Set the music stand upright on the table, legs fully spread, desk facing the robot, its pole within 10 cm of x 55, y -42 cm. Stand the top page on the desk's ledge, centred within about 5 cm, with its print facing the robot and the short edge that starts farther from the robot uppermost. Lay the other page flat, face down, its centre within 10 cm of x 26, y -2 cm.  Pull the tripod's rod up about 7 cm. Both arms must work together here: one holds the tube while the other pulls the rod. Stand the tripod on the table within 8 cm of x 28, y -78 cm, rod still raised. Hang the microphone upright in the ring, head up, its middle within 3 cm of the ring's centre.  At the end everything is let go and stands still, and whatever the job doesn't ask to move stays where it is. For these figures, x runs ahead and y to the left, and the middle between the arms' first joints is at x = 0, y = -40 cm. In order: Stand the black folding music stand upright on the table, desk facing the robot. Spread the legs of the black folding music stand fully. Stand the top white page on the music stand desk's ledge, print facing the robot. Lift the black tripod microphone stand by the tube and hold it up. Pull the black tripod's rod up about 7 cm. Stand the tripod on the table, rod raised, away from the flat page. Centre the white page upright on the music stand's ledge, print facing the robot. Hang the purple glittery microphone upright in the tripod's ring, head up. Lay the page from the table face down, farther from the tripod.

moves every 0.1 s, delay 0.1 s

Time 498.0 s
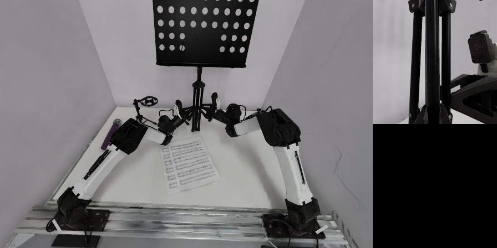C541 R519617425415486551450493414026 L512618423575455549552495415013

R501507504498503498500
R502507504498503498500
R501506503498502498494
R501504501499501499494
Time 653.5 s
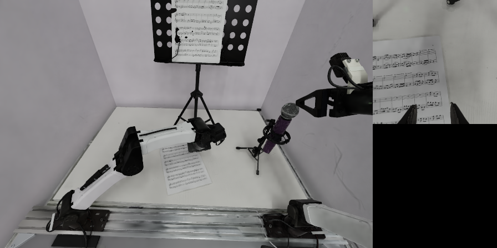C541 R590556343479550584403498477084 L515650375489581557599501517039

L510545500
L508538500
L505534500
L503533500
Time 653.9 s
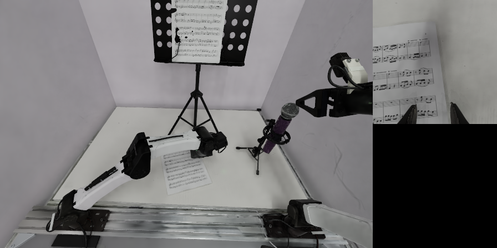C541 R590556343479550584403498477084 L517656376490581558599500517039

L500538499
L497538498498499504482
L496533497498499504482
L495529497498499504479
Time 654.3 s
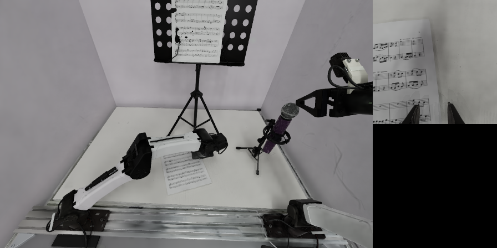C541 R590556343479550584403498477084 L519659376491581558599498517022

L495526497498500504490
L495525497498500504489
L495524497498500504495
L495521497499500504491
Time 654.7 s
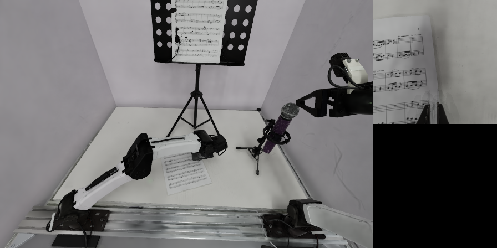C541 R590556343479550584403498477084 L518661376491581558598499517005

L496517498499500503500
L493499498
L490485498
L482463497
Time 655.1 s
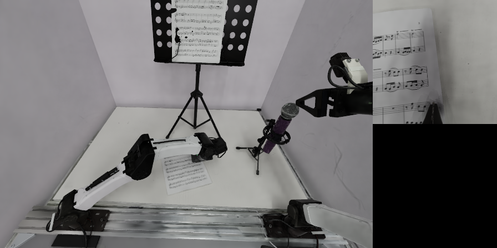C541 R590556343479550584403498477084 L517663376489580558599501517000

L477442496
L471423495
L479430497
L474427498499502499500
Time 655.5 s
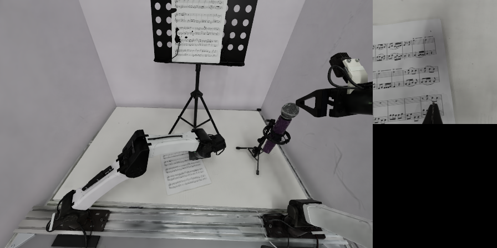C541 R590556343479550584403498477084 L513650374489580558599500517000

L467432498
L458432498497502503500
L452425497497502502500
L461440498
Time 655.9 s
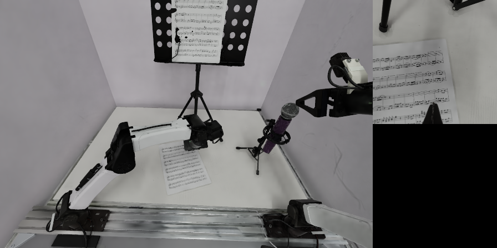C541 R590556343479550584403498477084 L505630374491580559599499516000

L460440496498502502500
L458443495498503502500
L452441494498503503500
L446447494498503501500
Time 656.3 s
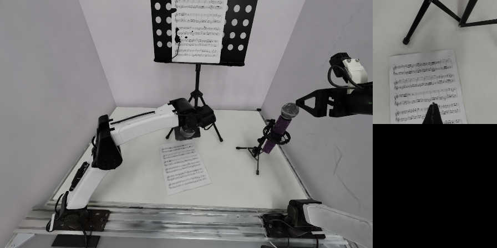C541 R590556343479550584403498477084 L496616373491580559599500515000

L440458494499503501500
L439474493498503502500
L446489495498504500500
L454498498499504498500
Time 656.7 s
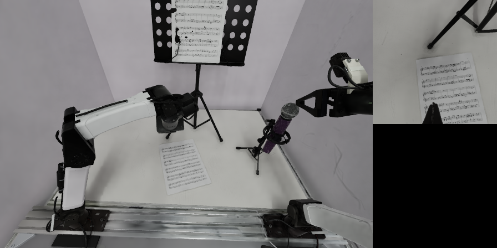C541 R590556343479550584403498477084 L477610370488581557599505514000

L456504498500505497500
L472499501501504496500
L473497501502504495500
L472497502502504495500
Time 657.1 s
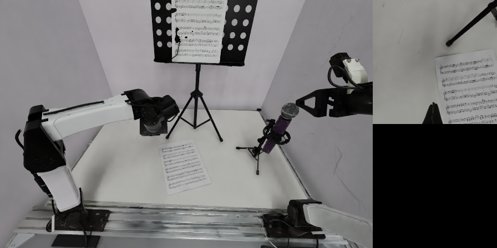C541 R590556343479550584403498477084 L465612369489581557599505513000

L461505499501504497500
L469499501501504497500
L471497501502504496500
L471499501502505496500
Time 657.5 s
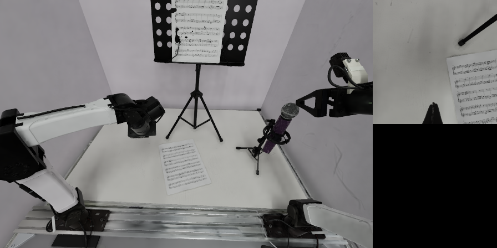C541 R590556343479550584403498477084 L455614368490581558599504512000

L462507498500505497500
L470502499500504497500
L472500500501505497500
L473504500502506497500
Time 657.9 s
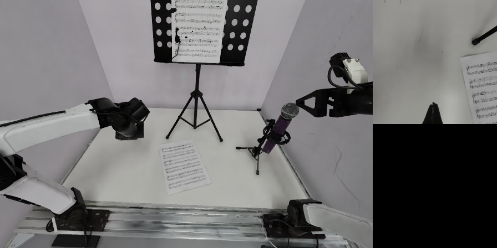C541 R590556343479550584403498477084 L444616367491581557599503511000

L463512498500505498500
L471506499501505498500
L476506501502505497500
L478512502502506497500
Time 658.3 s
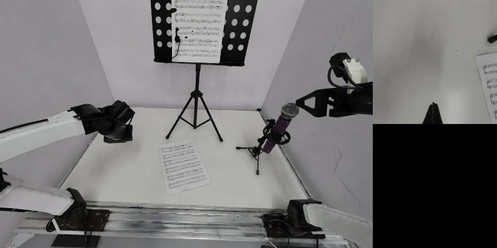C541 R590556343479550584403498477084 L432620366491581557599504511000

L470522500501505498500
L478514501501505498500
L482514502503506497500
L484517504503507497500
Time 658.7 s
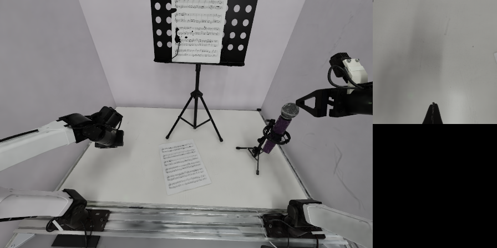C541 R590556343479550584403498477084 L422627364490582556599504510000

L477527502502505498500
L484519504503505498500
L486517506504506497500
L486518507505506497500
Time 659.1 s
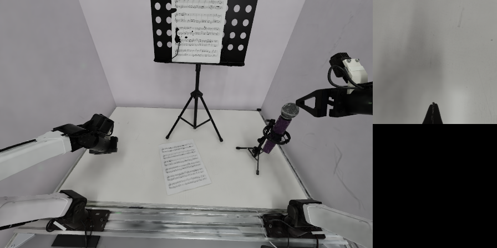C541 R590556343479550584403498477084 L414636363490583555599505510000

L478524505504505497500
L485517506504505497500
L486516508505506497500
L485517509506507497500
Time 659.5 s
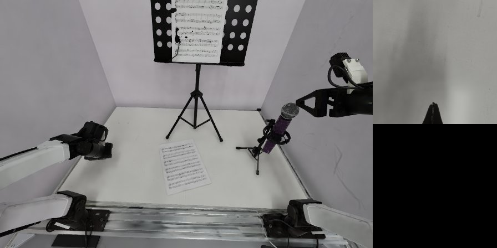C541 R590556343479550584403498477084 L405646362489584554599505511000

L478524507506506498500
L485517507505506498500
L487513510506507498500
L488509512507508498500
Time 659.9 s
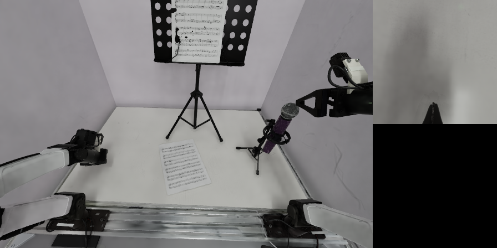C541 R590556343479550584403498477084 L398653361490583554599505512000

L484513509506506498500
L486513507505506498500
L491508509506507498500
L496502511507507498500
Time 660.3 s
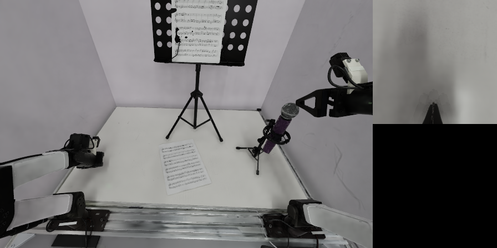C541 R590556343479550584403498477084 L392659360490584553599504512000

L497499511507507499500
L497499510506506499500
L496499509506505499500
L495500507505505499500
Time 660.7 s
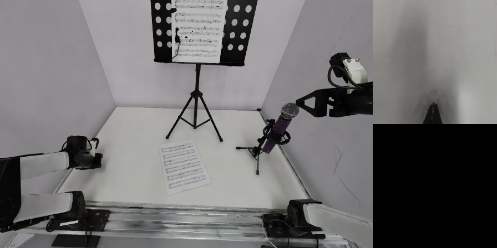C541 R590556343479550584403498477084 L390661361491583554599505510000

L496501506504505498500
L496500506504505498500
L497499506504504498500
L500497506505504499500
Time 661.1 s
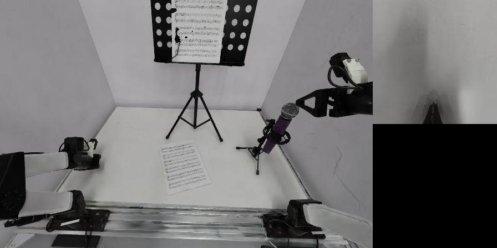C541 R590556343479550584403498477084 L387663361491584554599504510000

L502496506505504499500
L503496506505504499500
L503495506504504498500
L503495506504504498500
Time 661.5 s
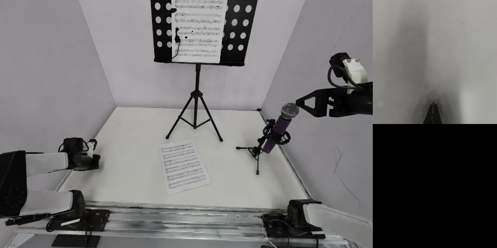C541 R590556343479550584403498477084 L387663361491583555599504509000

L503496505504503498500
L502496505503502499500
L501497503
hold
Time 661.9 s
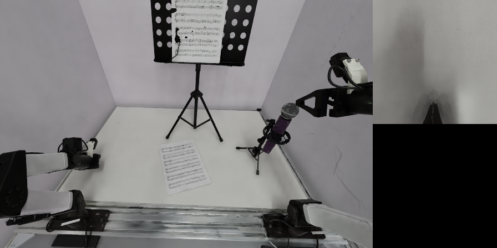C541 R590556343479550584403498477084 L388662362494582558600502506000

hold
hold
hold
hold
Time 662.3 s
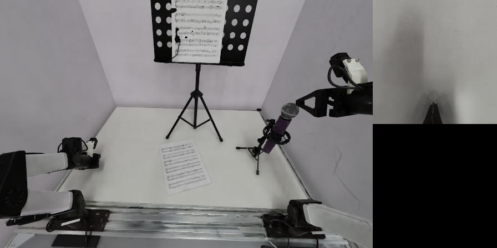C541 R590556343479550584403498477084 L388662362495581558600502506001

hold
L504489499500500500514
L510477499500500500508
L523459499499499500516
L534445501498499500507
L541457500496497500512
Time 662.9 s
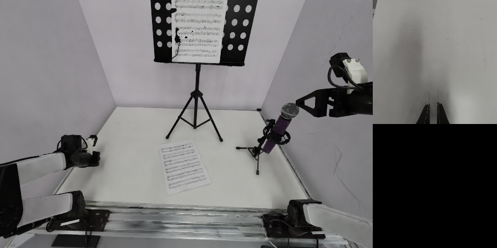C541 R590556343479550584403498477084 L394651364497578563600503502016

L540477494493493499506
L538497491491490500500
L523504491491489501500
L522499499496488501500
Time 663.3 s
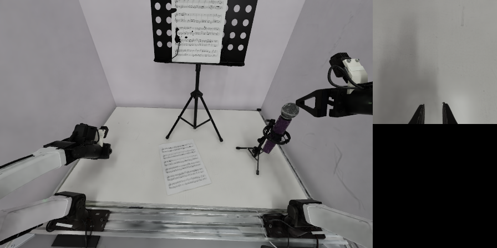C541 R590556343479550584403498477084 L411644363501580560600501497022

L524495504499488501500
L534493507500490501500
L529493507501492502500
L527493507501490502506
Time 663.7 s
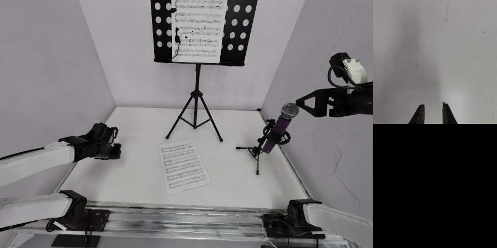C541 R590556343479550584403498477084 L422645364500582557600500500022

L528492507502490502506
L535489509503490501500
L530490508503492501500
L528493507502491502500
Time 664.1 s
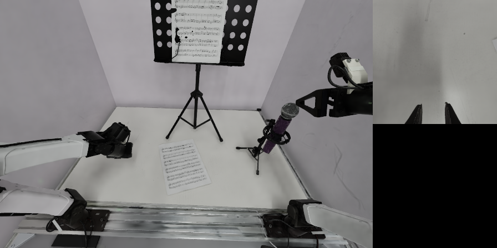C541 R590556343479550584403498477084 L434644365499583556600500502027

L528493507502491503500
L536492508502492503500
L530493506503493503500
L528493506503492502505
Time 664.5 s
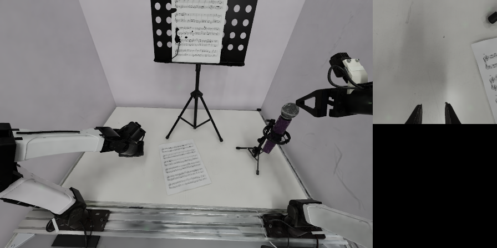C541 R590556343479550584403498477084 L447644367498583556600499505028

L529493506503492503505
L536492507503493503500
L530494505502494503500
L528494504502494504500
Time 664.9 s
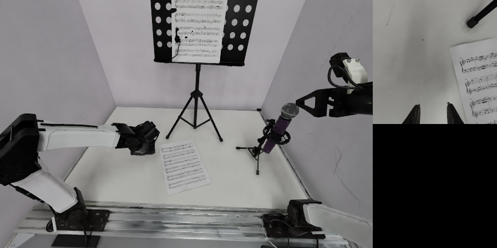C541 R590556343479550584403498477084 L458643368498583556600498507031

L528494505502493504500
L536493506503494504500
L529495503503495504500
L528496502502495505506
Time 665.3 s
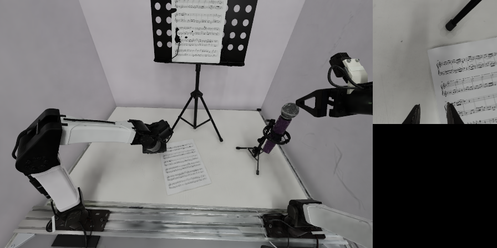C541 R590556343479550584403498477084 L470642370497583556600497509031

L528495503502494505506
L536494505503494505505
L527496503503495505500
L526497500502496506500
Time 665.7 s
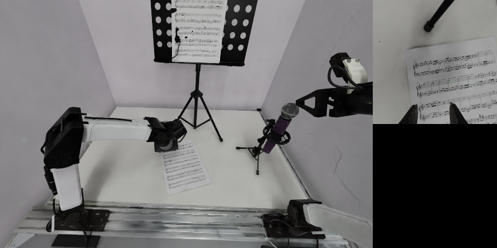C541 R590556343479550584403498477084 L484642372497583556599496511038

L526496501502495506500
L534494504503495506500
L526497502503496506500
L525504498502496507505
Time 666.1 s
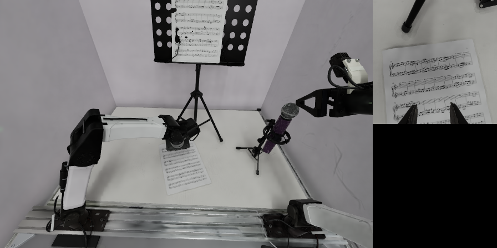C541 R590556343479550584403498477084 L496641374497583556599495513038

L524507498502496508505
L532508502503496507500
L523509500503497507500
L517515497502497508500
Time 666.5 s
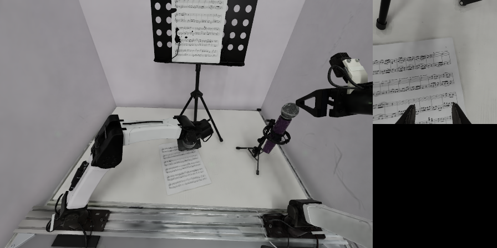C541 R590556343479550584403498477084 L508644375496583555599495514042

L512517496502497508500
L515516499503497506500
L512518498503498507500
L508516496503498507500
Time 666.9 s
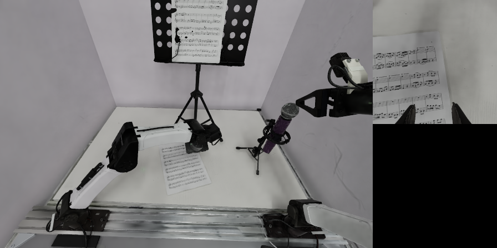C541 R590556343479550584403498477084 L514650376495584555599496515042

L503508497504498507500
L501505497504498506500
L499504497504498506500
L500504497504498506500
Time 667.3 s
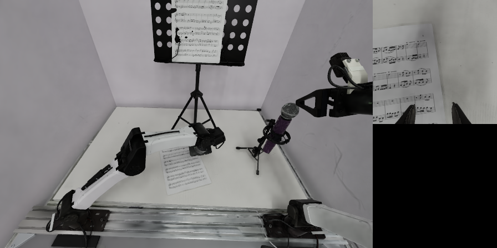C541 R590556343479550584403498477084 L517652376495584554599497515042

L500506497504498506500
L500507497504498506500
L499507496503498507500
L498506496504499506500
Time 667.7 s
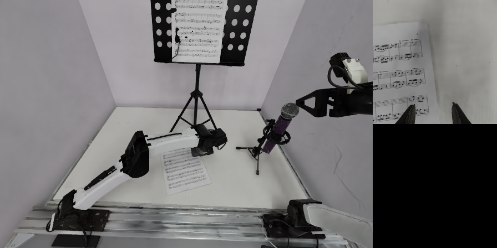C541 R590556343479550584403498477084 L519655376494584555599496516042

L496504496504499506500
L491503494503499507500
L494496496504499505500
L495495497504499505500
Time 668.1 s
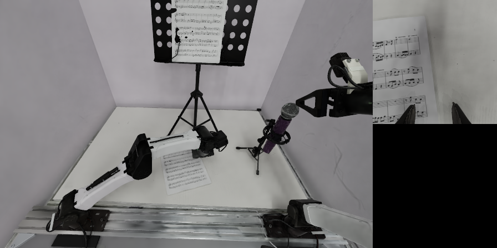C541 R590556343479550584403498477084 L519657376493584554599498516042

L495495497504499505500
L496494497504499504500
L495498497504499505500
L495502497502499504500
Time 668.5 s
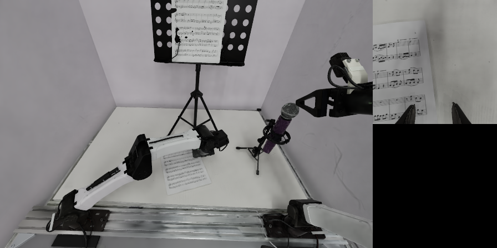C541 R590556343479550584403498477084 L519655375492582556599499516042

L496503499502499503500
L497502501
L498501502
L499502501
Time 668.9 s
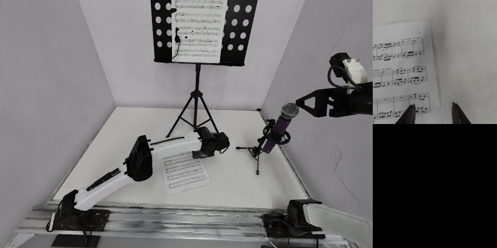C541 R590556343479550584403498477084 L519655375490581558599501516042

L499502501
L499502500
hold
hold
